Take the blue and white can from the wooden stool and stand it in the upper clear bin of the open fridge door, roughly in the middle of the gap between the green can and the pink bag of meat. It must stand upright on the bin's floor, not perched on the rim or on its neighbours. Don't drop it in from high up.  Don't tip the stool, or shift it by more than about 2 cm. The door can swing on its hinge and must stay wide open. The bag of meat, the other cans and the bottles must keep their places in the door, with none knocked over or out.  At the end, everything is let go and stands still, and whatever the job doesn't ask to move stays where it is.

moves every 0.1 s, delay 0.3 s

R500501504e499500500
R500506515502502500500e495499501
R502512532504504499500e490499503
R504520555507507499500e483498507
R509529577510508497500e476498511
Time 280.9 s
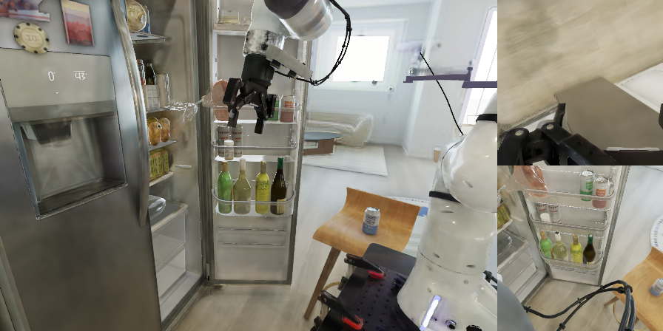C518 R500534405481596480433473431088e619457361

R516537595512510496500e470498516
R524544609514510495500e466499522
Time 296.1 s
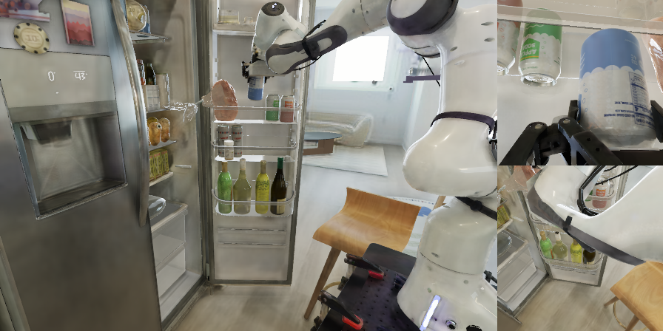C518 R509504550489561579401500486067e597472412

R492517532499497498490
R492528522496497497490
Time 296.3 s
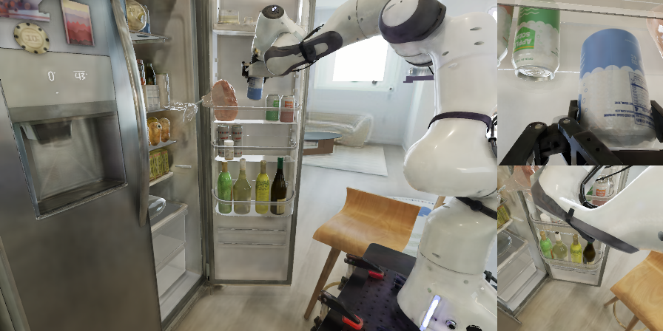C518 R509504556488561579401499486067e596476417

R492535515493497496490
R492539510491497496490
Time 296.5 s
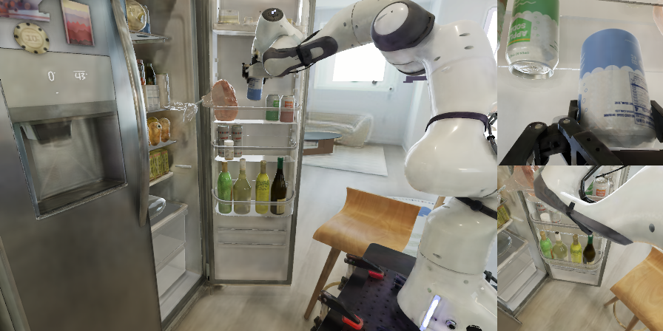C518 R509506561488561578401498486067e594480422

R491537506490497497490
R491531503491497498490
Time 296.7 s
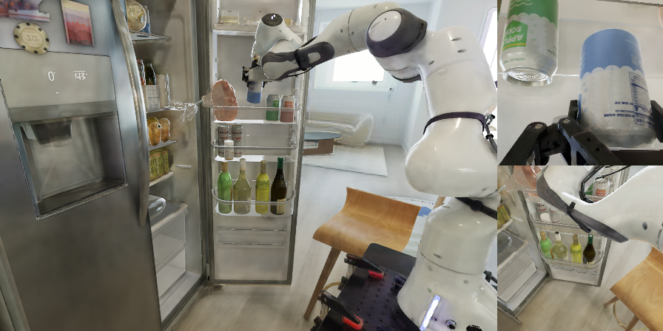C518 R509511564488564576401499486067e593483425

R491525501492497498490
R491520500494497499490
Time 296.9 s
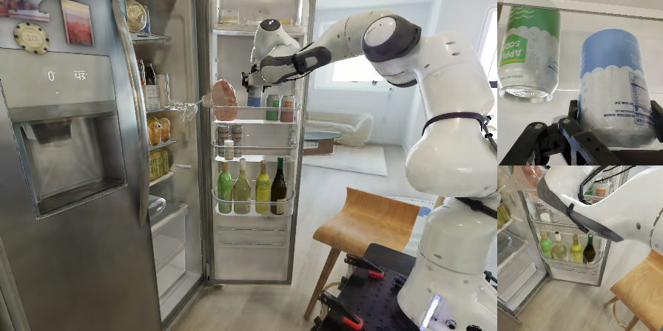C518 R509517565490567574401500486067e592486427

R491517500495496499490
R491515499495496499490
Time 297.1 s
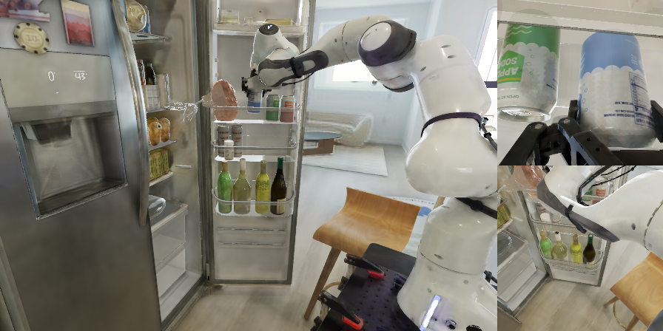C518 R509522566491569571401500487067e591488428

R492512499496496499490
R492510498496497499490
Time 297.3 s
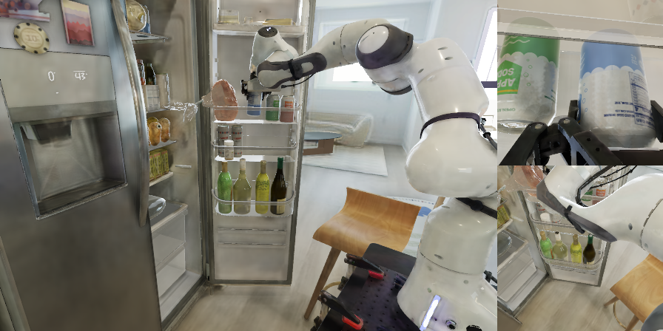C518 R509524566491571570401500487067e591490429

R492510497497497499490
R492510496498497499490
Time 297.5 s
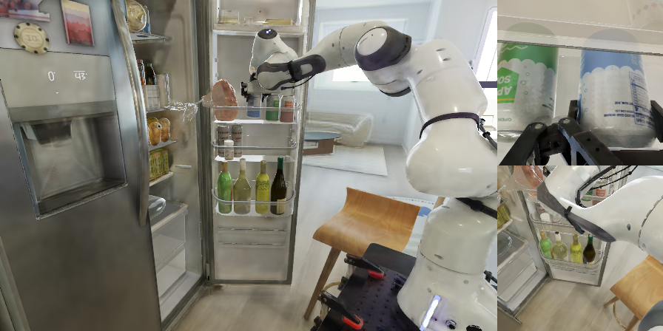C518 R509526567491572569401500487067e590491430

R492511496498496500490
R493508497498497500490
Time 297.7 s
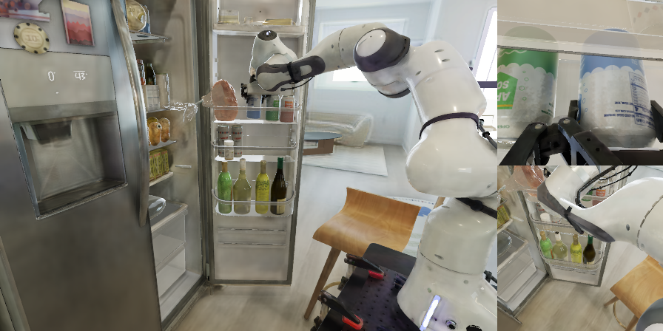C518 R508528567491572569401500487067e590491430

R494506497499497500490
R494503497499497500490
